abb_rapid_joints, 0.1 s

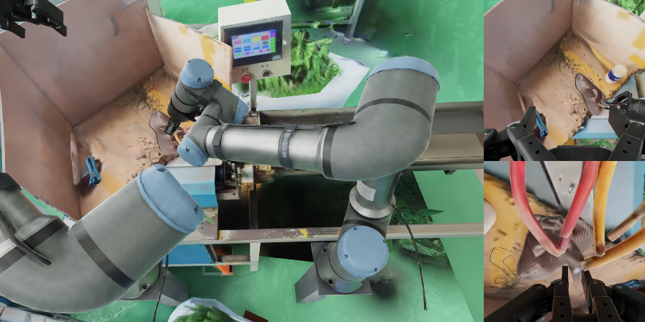R joints -28 -104 -102 -38 93 172, 413 208 141, 16 43 -89, -94 34 0, 18. L joints -45 -66 -78 -105 69 40, 390 396 511, 48 -3 -87, -1 -100 2, 87. Camera -175 -26 860, 53 0 -85, -2 -100 -2
T_ROB_R: MoveAbsJ [-27.6,-104.0,-101.6,-37.5,93.2,172.4], vmax, fine, tool0;
T_ROB_R: g_MoveTo 18.2;
T_ROB_L: MoveAbsJ [-45.5,-66.2,-77.7,-105.4,69.4,40.0], vmax, fine, tool0;
T_ROB_L: g_MoveTo 87.0;

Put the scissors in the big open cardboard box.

T_ROB_R: MoveAbsJ [-24.2,-112.8,-90.1,-40.1,90.1,178.5], vmax, fine, tool0;
T_ROB_R: g_MoveTo 0.4;
T_ROB_L: g_MoveTo 87.6;
